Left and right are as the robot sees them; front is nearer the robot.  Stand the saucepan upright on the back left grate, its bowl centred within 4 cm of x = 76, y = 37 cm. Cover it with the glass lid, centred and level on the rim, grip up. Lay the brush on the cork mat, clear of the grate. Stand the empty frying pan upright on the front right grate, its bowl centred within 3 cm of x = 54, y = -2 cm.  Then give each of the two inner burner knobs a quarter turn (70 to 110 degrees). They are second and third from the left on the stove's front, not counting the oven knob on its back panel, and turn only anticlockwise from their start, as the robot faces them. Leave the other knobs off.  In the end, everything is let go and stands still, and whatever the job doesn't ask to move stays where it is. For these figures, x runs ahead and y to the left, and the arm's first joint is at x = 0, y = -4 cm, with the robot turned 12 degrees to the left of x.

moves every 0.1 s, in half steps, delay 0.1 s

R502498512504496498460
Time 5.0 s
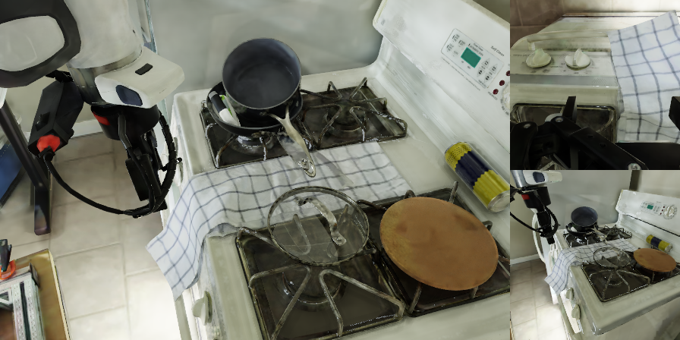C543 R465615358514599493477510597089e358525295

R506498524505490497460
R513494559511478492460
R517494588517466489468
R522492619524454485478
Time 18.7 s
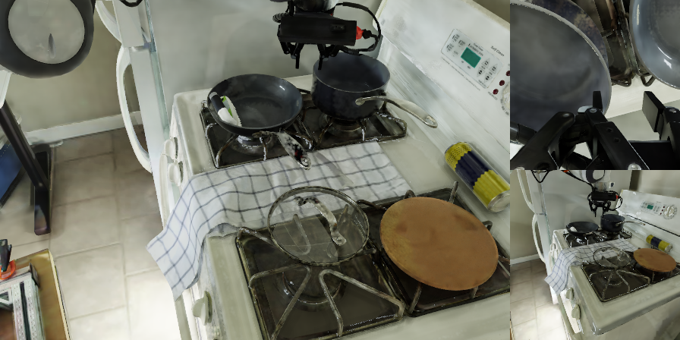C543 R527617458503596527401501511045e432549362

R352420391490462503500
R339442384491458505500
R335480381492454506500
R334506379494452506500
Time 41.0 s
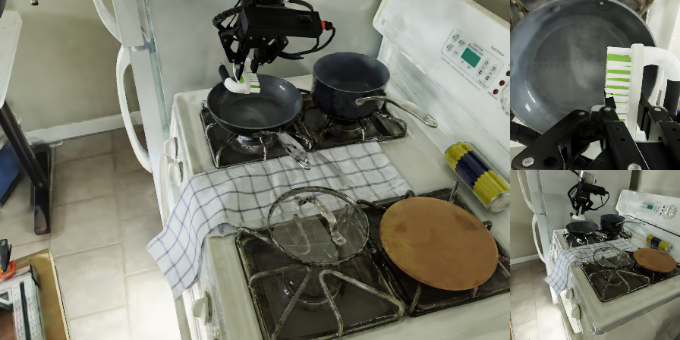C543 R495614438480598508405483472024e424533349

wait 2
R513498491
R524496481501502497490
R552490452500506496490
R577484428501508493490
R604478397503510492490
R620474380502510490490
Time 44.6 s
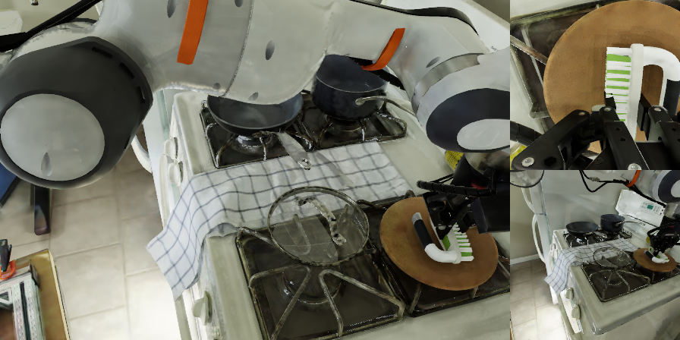C543 R577636356500600510400500493024e459554332

R507508505
R506508506
R502508504
R499508503
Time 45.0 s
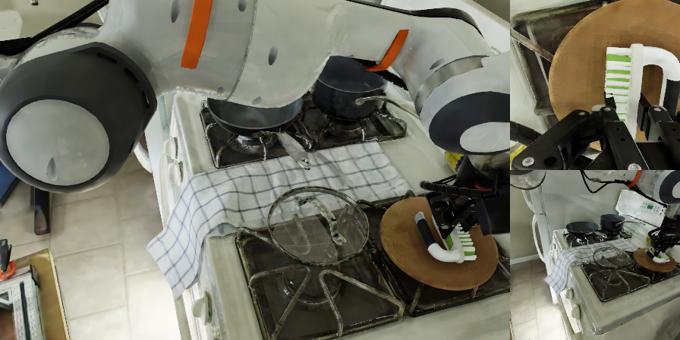C543 R578636357500599511400501492024e460555332

R498508501
R496508500
R496508500
R496508500
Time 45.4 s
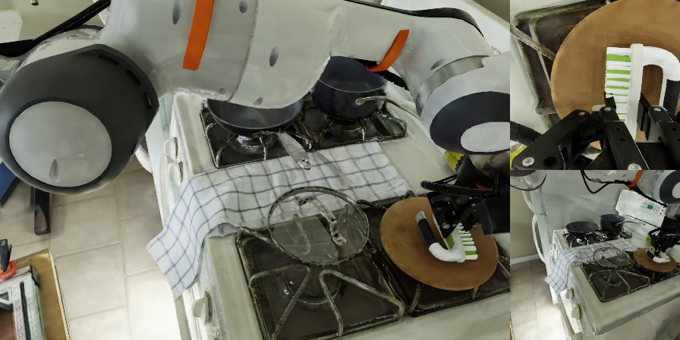C543 R578636357500599511400501492024e460556332

R496506500499500503515
R497504499499500503515
R497502499499500503515
R499498498499500503509
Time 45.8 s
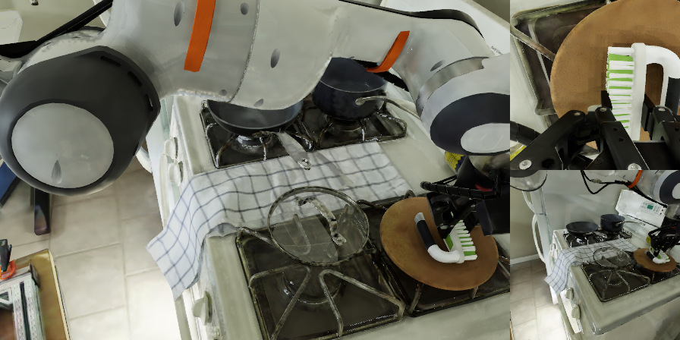C543 R579638357500599511400501492039e461556332

R498484496
R498472496
R497452495
R496438493
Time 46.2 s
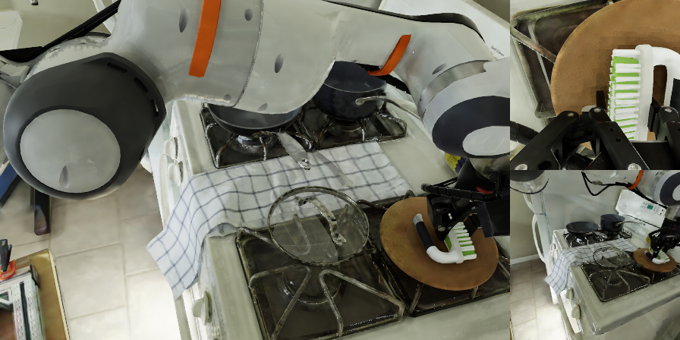C543 R579637357499599510400500492039e461557332

R482422491503498501500
R468412490505494502500
R430408492513486507500
R395406494519476510500
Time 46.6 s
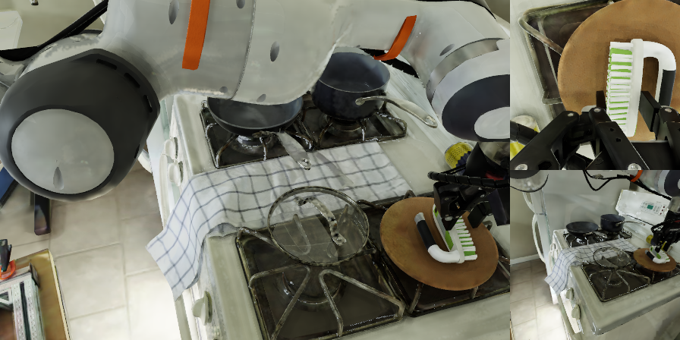C543 R578628357499599513401501489039e459554330

R354420498525466514500
R322434501533460516500
R301454504537454519500
R289468503539452518500
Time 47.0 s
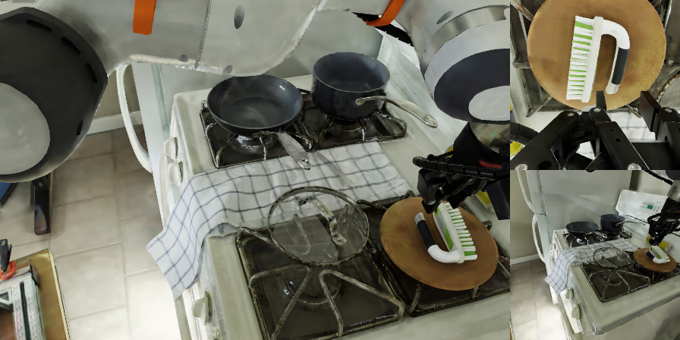C543 R563619357490596525405498470039e452543326

R298482503538454516500
R311490502535456515500
R344492501529466512500
R376492500521476509500
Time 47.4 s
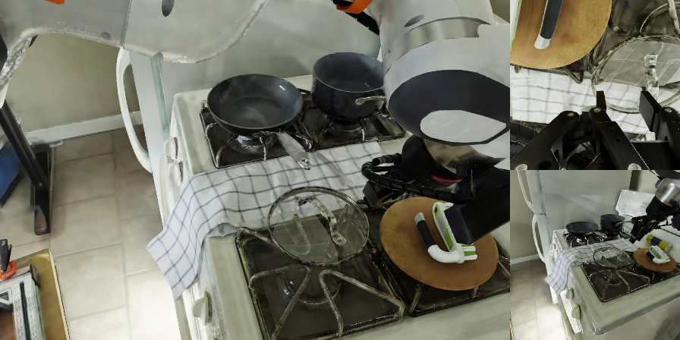C543 R541618358476590537414498448039e442533321

R411492499513486507500
R436490498506492503500
R451490497504496503500
R457490496
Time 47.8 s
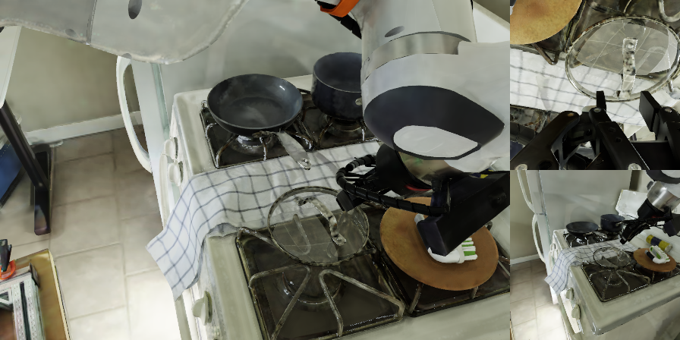C543 R535618359472588539418499443039e439530319

R461490495
R463490495
R468490494
R473494496
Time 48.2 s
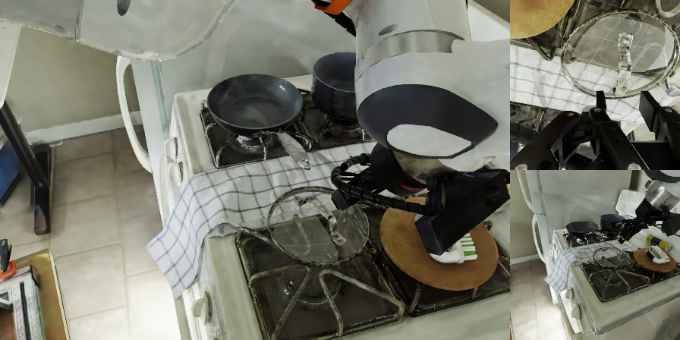C543 R533617358472587540418500443039e437529318

R482500496
R492506497
R499508498
R504506500
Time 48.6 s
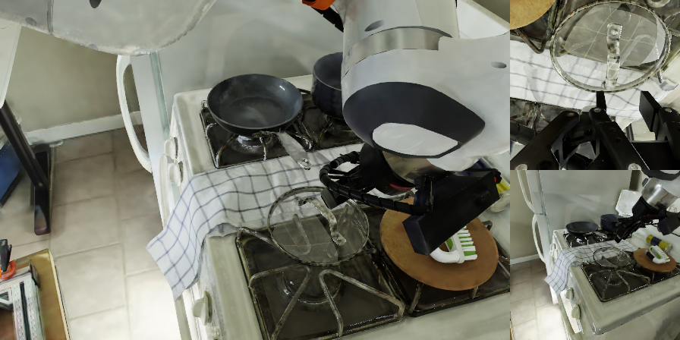C543 R529616358471587541418499443039e435527317

R507504501
R509502500
R509502500
R509502500
R509502500
R509502500
R506502499
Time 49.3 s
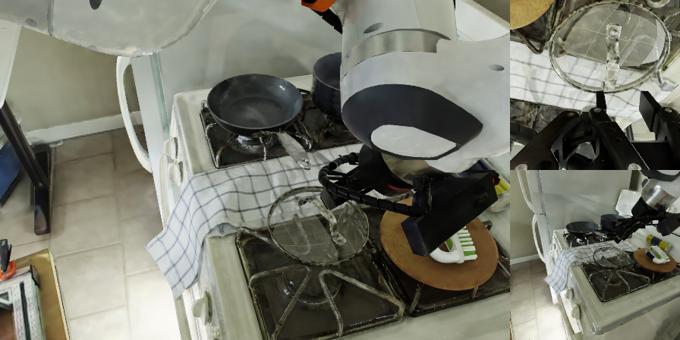C543 R530616358471587541418499443039e435527317

R506502499
R506502499
R504502500
R504502500
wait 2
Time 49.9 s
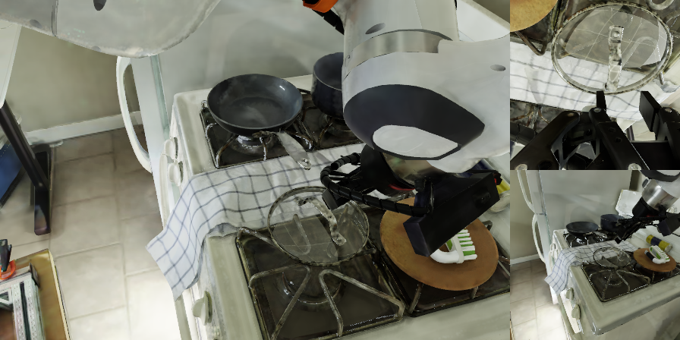C543 R530617358471587540418499443039e435527318

hold
hold
hold
hold
R493510504500500500511
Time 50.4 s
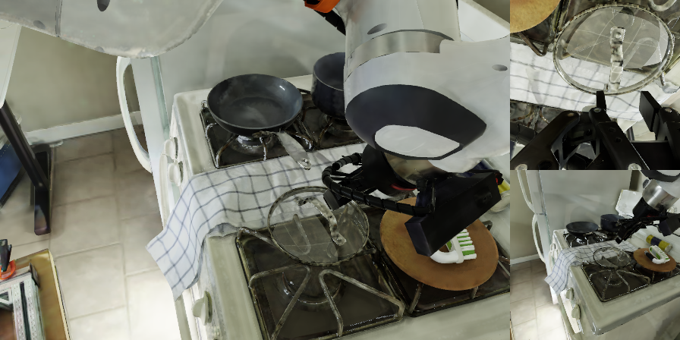C543 R531617358471587540418499443039e435528318

R490522507500500500511
R482550521500500500509
R474578532
R467588536
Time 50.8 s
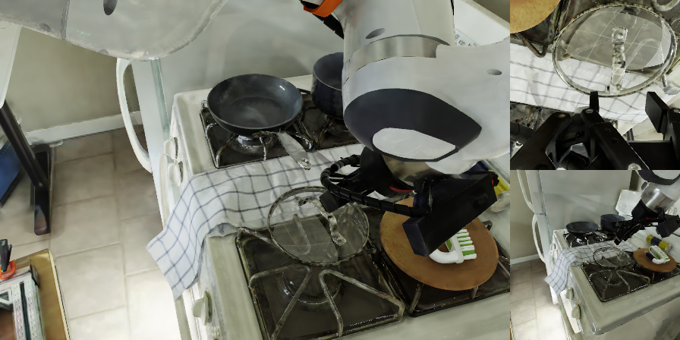C543 R530621360471587540418499443050e436528319

R465586537
R470562529
R477540521
R484518513
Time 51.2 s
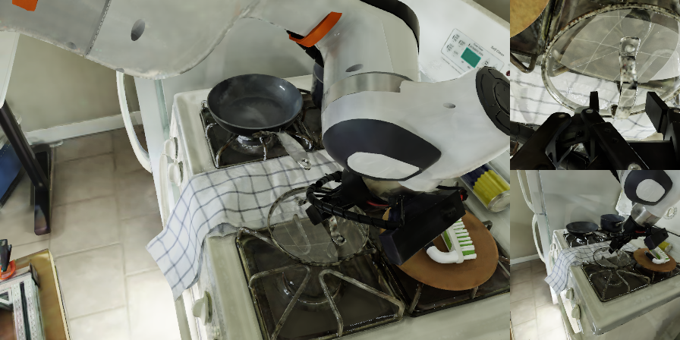C543 R527633364470588538419497442050e437529320

R489506508505502497500
R490500507506502499500
R490500507506504499500
R490500507506504499500
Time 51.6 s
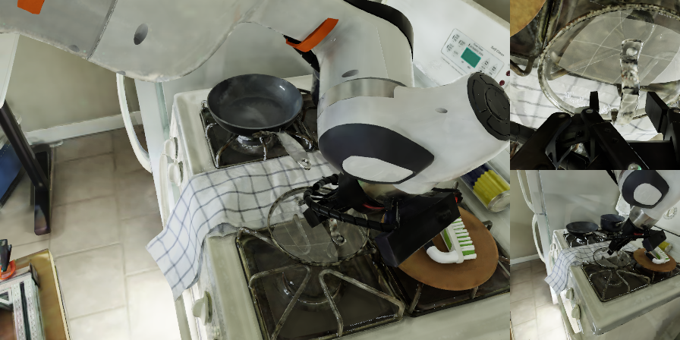C543 R526633365470588538419497441050e437529321

R490500507506504499500
R489498506
R490496503
R492494502
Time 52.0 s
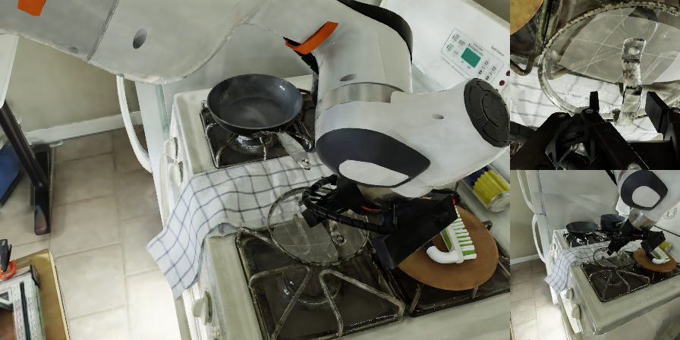C543 R526634366470587540418498442050e437529320

R496494500
R497496499
hold
hold
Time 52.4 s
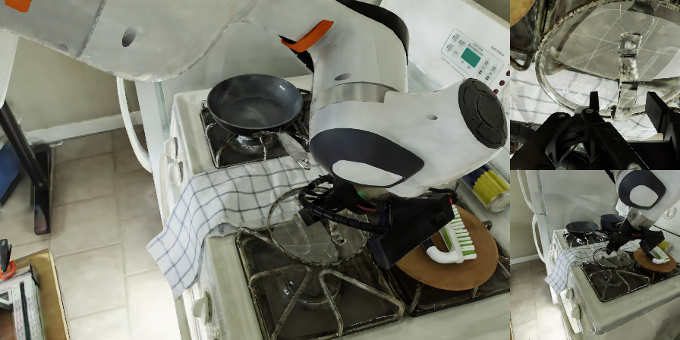C543 R525633366471587541418499443050e436528320

hold
hold
hold
R503502501500500500460
R503502501500500500460
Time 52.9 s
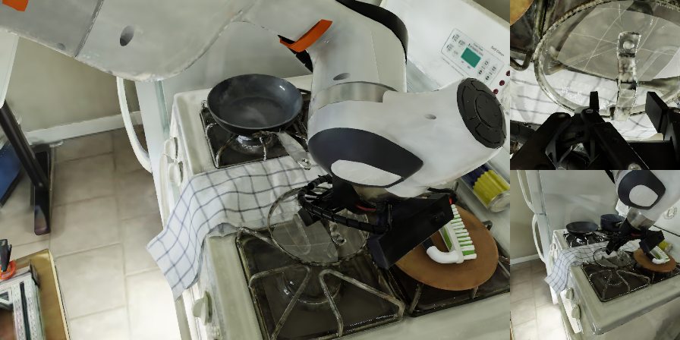C543 R525633365471587541418499443048e436528320

R503500501500500500460
R503502501500500500462
R503502501500500500471
R503502501500500500480
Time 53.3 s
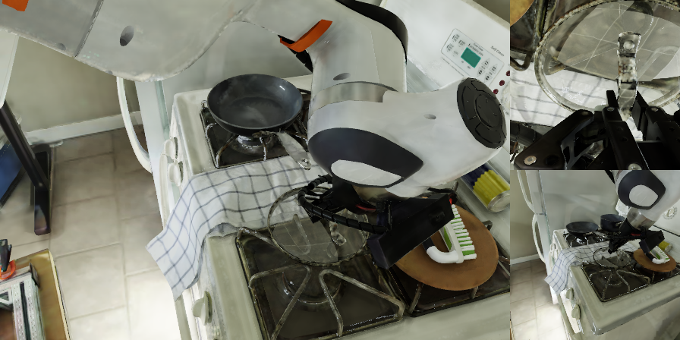C543 R525633366471587541418500443016e436528320

R502502499498500501484
R502502499498500501484
R502502499498500501484
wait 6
R503498496
R503496492
R507486478
R509476466
R512456451
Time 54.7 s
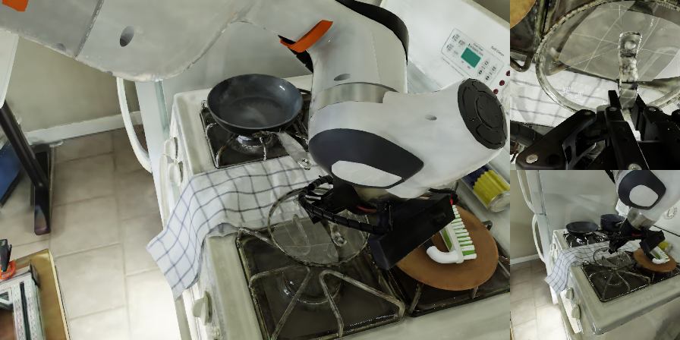C543 R526633364472587541417499444016e436528320

R512436442500500500490
R510402450500504500490
R506374460502508499490
R503356496502516499490
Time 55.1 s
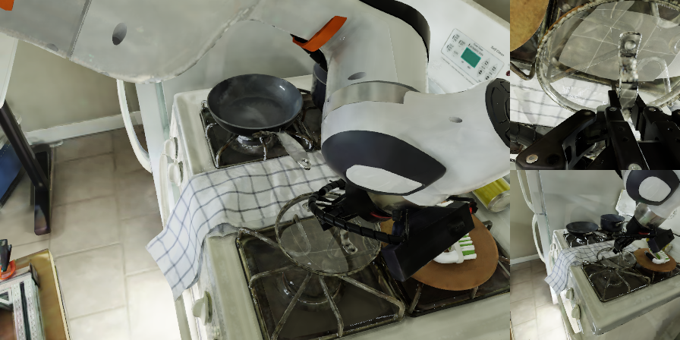C543 R529626358473587541416499446016e435527318

R500350530500526500490
R503370578501536502490
R505394617501544502490
R512420655503550501490
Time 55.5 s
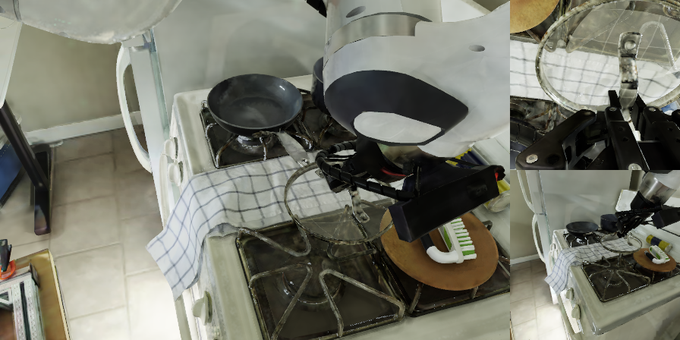C543 R531609365480587544409499459016e430525318

R521438677503556501490
R526450683504560500490
R531454683504562500490
R540462678504564500490
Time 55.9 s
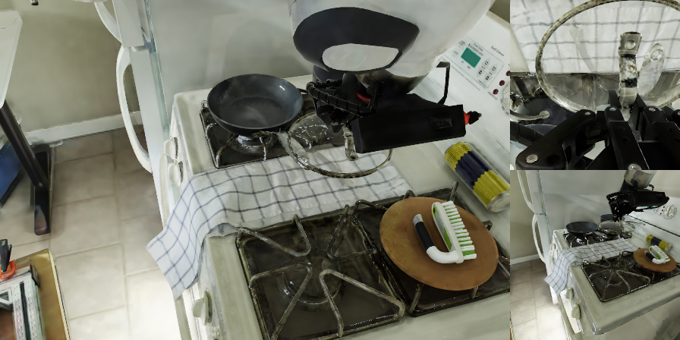C543 R534604392493588547401500486016e428524323

R548470676505566502490
R558482675504568500490
R566490673504570498490
R572496670501568497490
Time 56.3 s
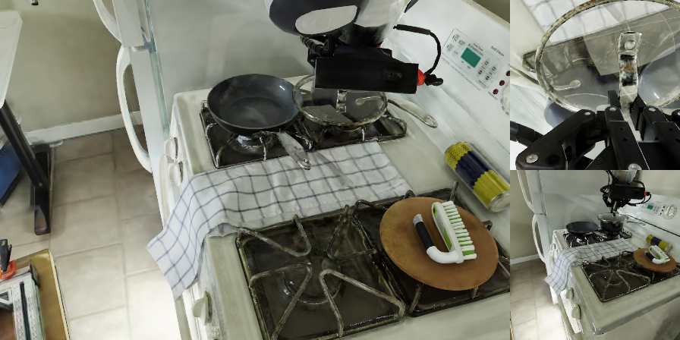C543 R540603419509587548402499520016e430528331

R572498670501566497490
R571502657503556496490
R572504641503546496490
R569508609503532496490
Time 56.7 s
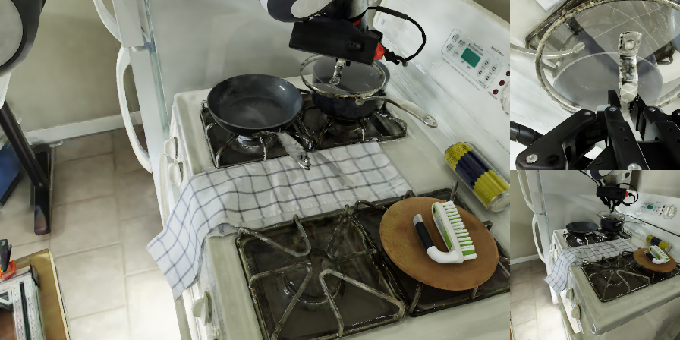C543 R545607444522587543412498547016e435537344

R564508584502522495490
R557500556502512495490
R546492537502508495490
R534480518502506495490
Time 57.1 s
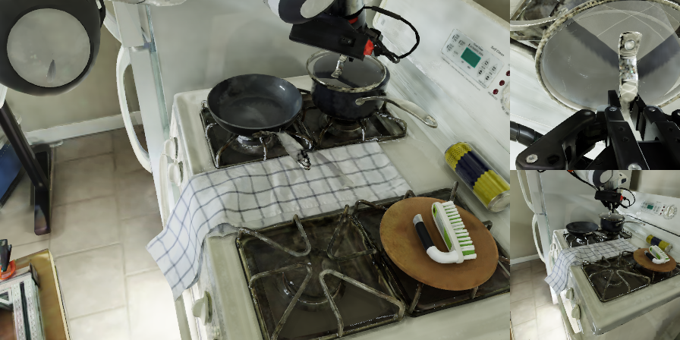C543 R550612455525587542415499553016e440546352

R526472507500504496490
R520472499
R516472496
R513472495
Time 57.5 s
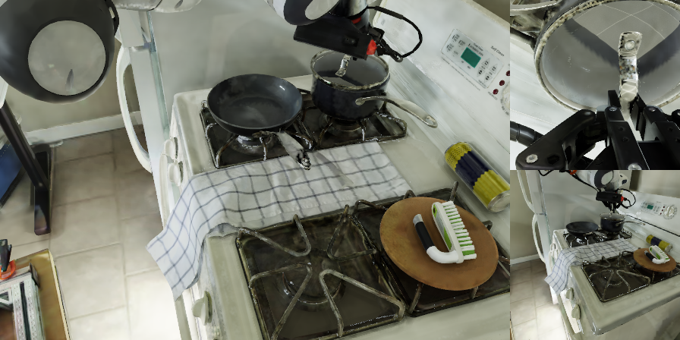C543 R552612457526586543415499553016e442549354

R512474493
R511476494
R506486494
R503494496
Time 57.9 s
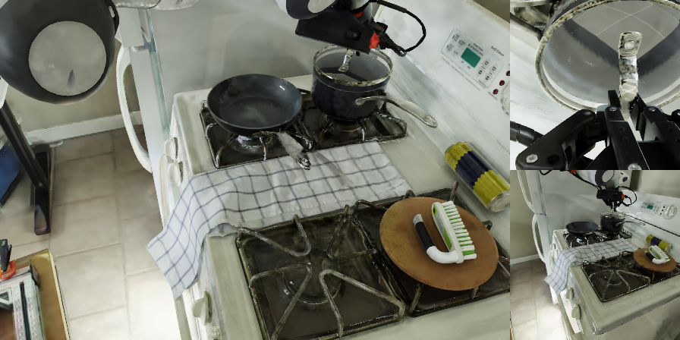C543 R553609457528586542416500555016e442549354

hold
hold
hold
hold
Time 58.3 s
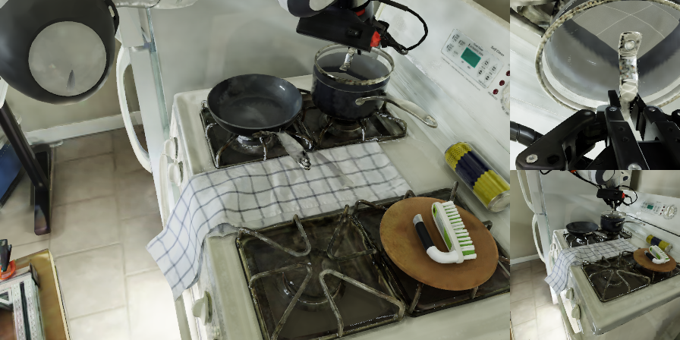C543 R553609456528587542416500555016e442549354

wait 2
R498508501
R496514502
R496516502
R498518501
R498520501
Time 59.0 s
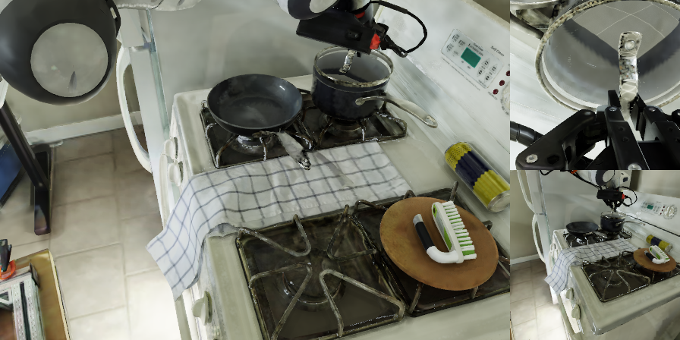C543 R553611456527587541416500555016e442550354

R500518500
R500518500
R500518500
R498518501
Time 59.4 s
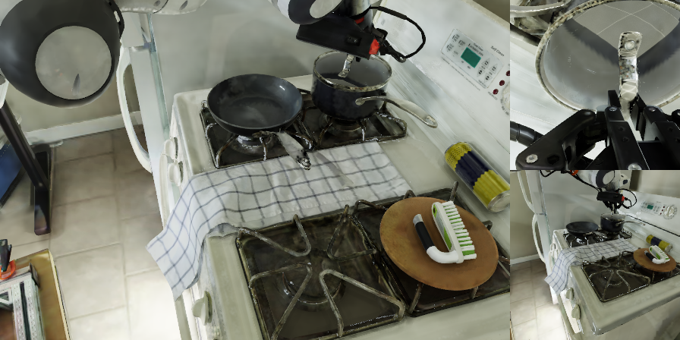C543 R553613456527587541416500555016e443550355

R498512501
R498508501
R497508499
R497508499
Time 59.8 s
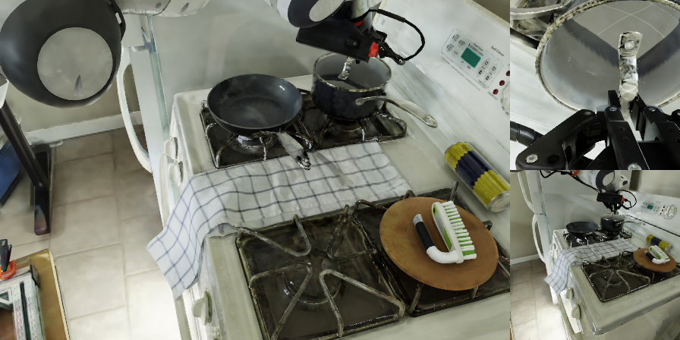C543 R553614456527587541416500555016e443551355

R497508499
R497508499
R496506497
R495506496
R495506496
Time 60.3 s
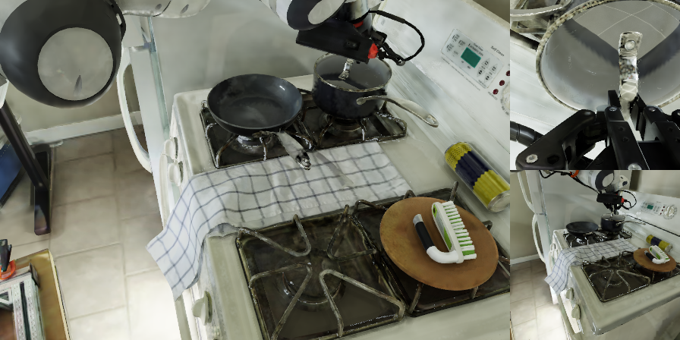C543 R554614457528586542417500555016e443550355

R494506494
R494506494
R494506494
R495506496
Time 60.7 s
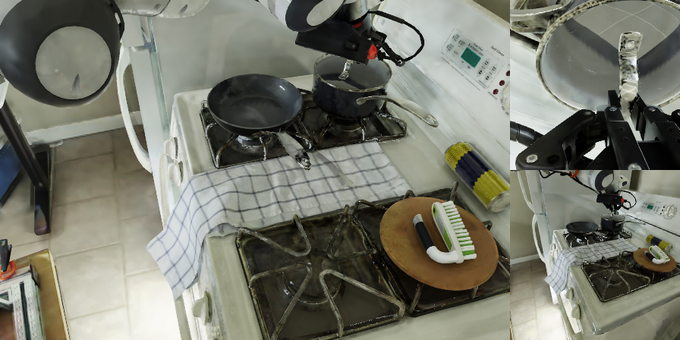C543 R554614457529586542417501555016e442550354

R495506496
R496506497
R496506497
R497504499499500503524
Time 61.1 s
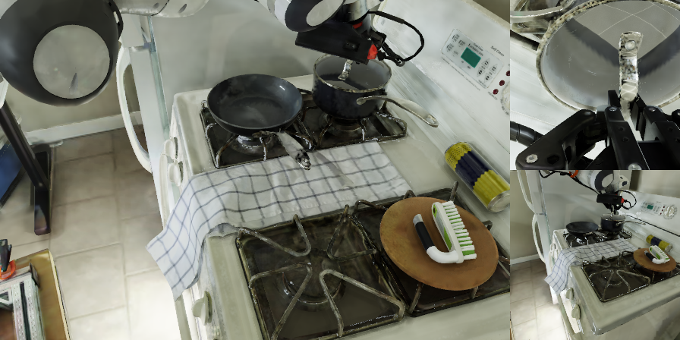C543 R553614456529586542416501555016e442550354

R500504500499500503524
R498494496499500503524
R501474497501500502515
R488448490504506503507
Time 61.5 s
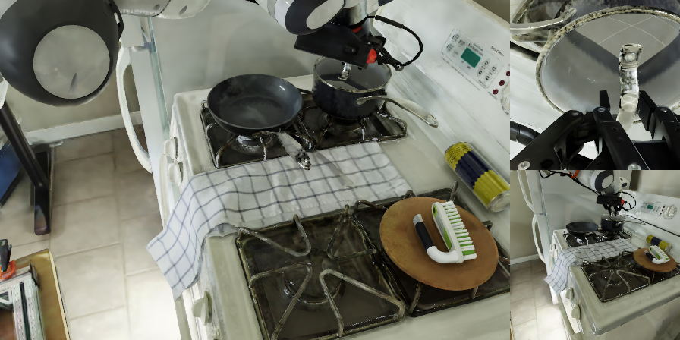C543 R553617455527587541416500554040e442549353

R475430479505510504500
R442424458508526511500
R410426441510540519500
R374440424512560527500
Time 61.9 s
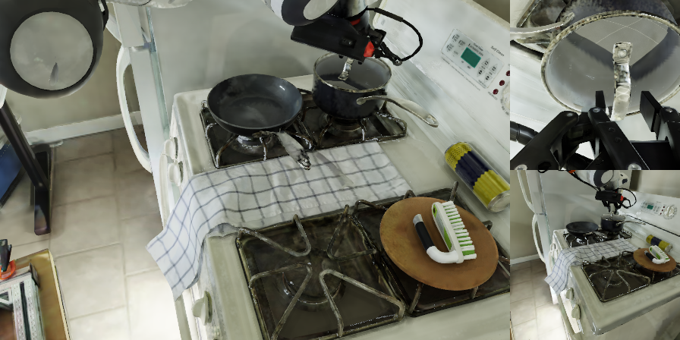C543 R548610451526588541420495560040e437542349

R349454410515576533500
R338474403515586537500
R335490397516590539500
R342508398518592538500
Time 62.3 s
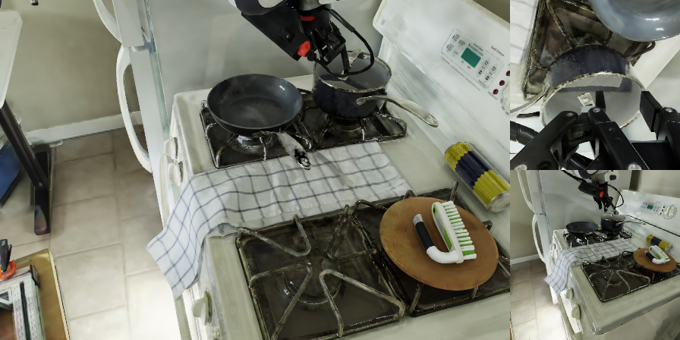C543 R525607440522590537450478584040e423528339

R351520402518594538500
R359530409520594537500
R368536416519594535500
R385532427519588531500
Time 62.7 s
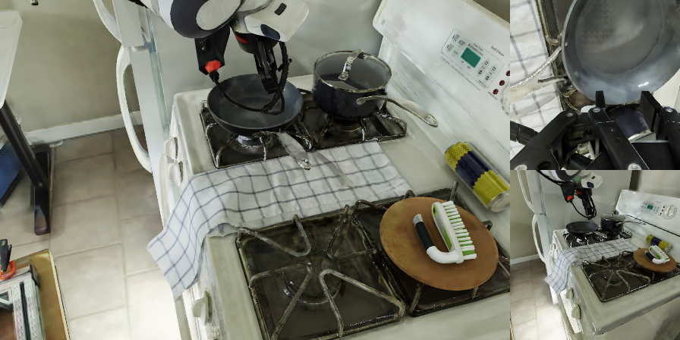C543 R502615425517593533498467594040e411519325

R397526437518580529500
R426510458516564521500
R452498473514550513500
R485482492512534505500
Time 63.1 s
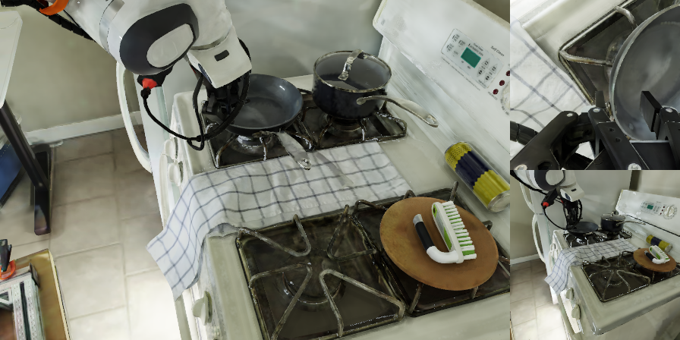C543 R486622416513594532533465588040e404517315

R505476504509522500500
R518472513507514496500
R523470517506512494500
R525470518506510494500
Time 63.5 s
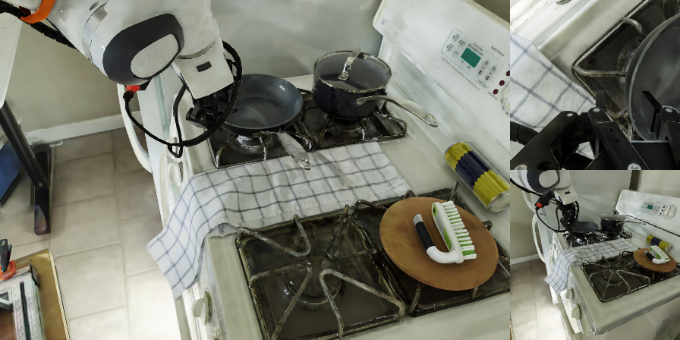C543 R483623414513594533538465586040e402516312

R525470518506510494500
R523474517504508495500
R516480514504506498500
R513488511
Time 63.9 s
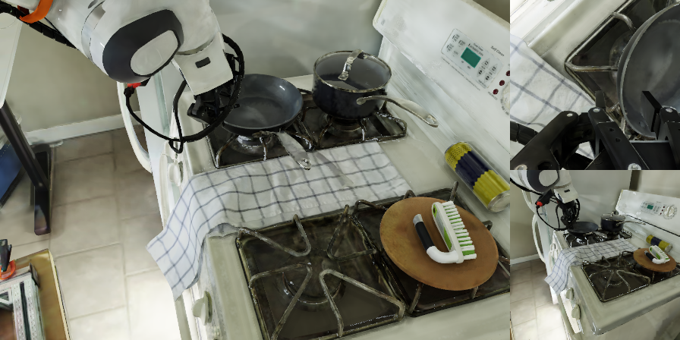C543 R486620415517592535540462583040e402516312

R508496507
R505502504
R503506501
R503508501
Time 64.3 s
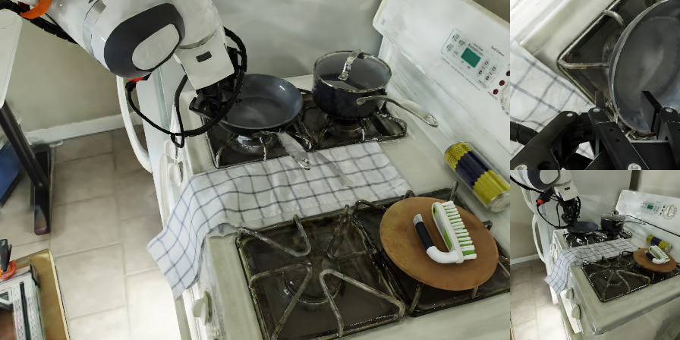C543 R486618416517592535540461583040e402516312

R503508501
R503506501
hold
hold
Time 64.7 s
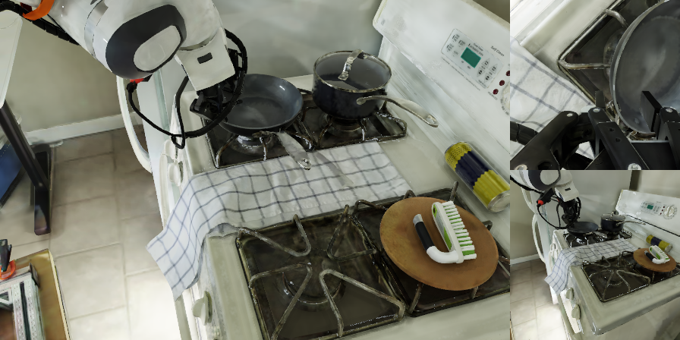C543 R487619416517592535541461583040e402516313

hold
hold
hold
hold
R496498500
R496498500
R496498500
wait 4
R499510503
R502522508
R508552519
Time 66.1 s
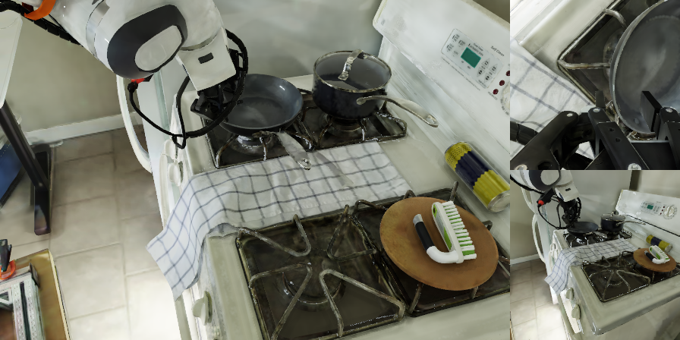C543 R487620416517592535541462583040e403516314

R515580528
R521592536
R524594537
R524572533
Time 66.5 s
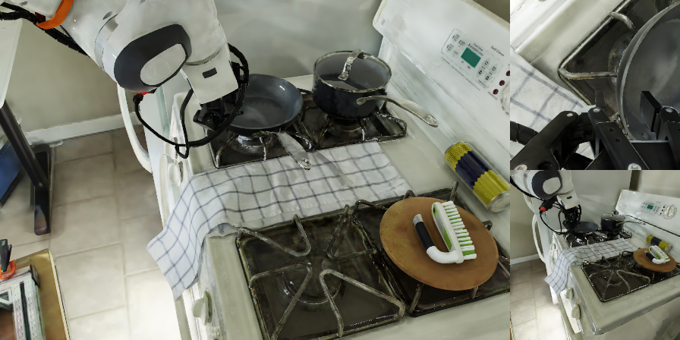C543 R487630419515593534541463583040e406518320

R521548527
R517524520
R513510516
R510504511
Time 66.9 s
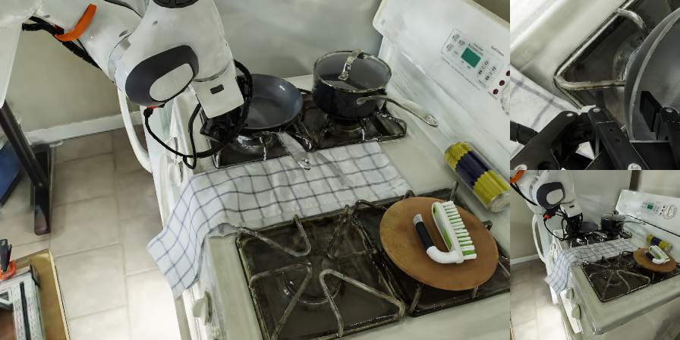C543 R489636421515593533541463584040e410519326

R507502510
R506504508
R506504508
R504506507
